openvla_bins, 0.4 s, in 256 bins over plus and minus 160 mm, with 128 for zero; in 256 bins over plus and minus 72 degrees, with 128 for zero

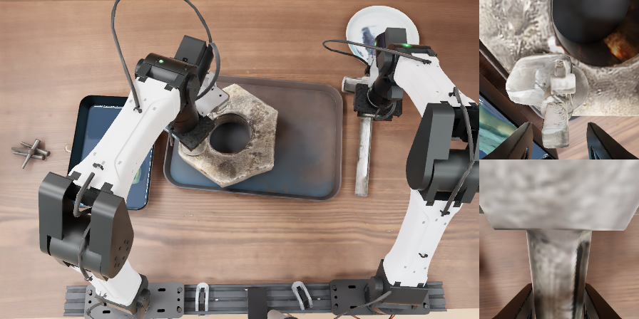R 307 -105 970, 1 32 95, 99 14 -5, 31. L -102 -48 823, -1 29 96, 77 61 -18, 37. Camera 913, 1 -30 -95

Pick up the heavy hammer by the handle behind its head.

126 127 126 128 127 128 0 105 125 119 132 124 113 103
